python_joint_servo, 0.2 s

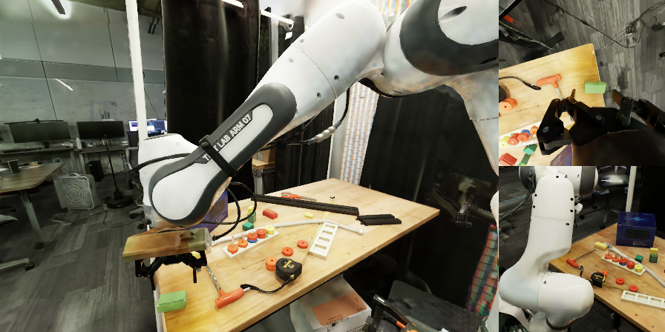R joints 19 26 14 -107 -8 133 67, 544 337 68, -1 2 -100, 51 86 2, 82. Camera 138 479 448, 70 -67 -24, -69 -72 -2
arm.servo_j([0.327, 0.447, 0.242, -1.873, -0.132, 2.329, 1.168])
arm.gripper.move(0.082)

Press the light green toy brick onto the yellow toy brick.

arm.servo_j([0.354, 0.494, 0.221, -1.802, -0.162, 2.300, 1.215])
